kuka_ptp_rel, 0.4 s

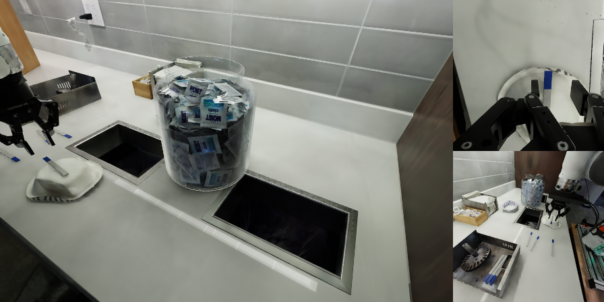R joints 2 -27 7 -167 4 140 95, 327 48 77, 0 1 -100, 100 0 0, 40. Camera 224 -541 395, 66 43 -61, 56 -83 3

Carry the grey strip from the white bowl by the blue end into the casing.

PTP_REL {A1 0.13, A2 0.33, A3 0.14, A4 -0.62, A5 0.12, A6 0.98, A7 0.14}
GRIP(39.8)
